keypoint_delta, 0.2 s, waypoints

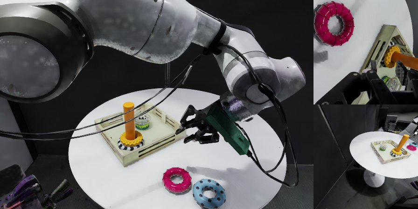R 80 393 505, -67 70 23, -68 -71 20, 36. Camera 548, 0 49 87, 100 1 0

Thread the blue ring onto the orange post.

R518502454507499518513498532
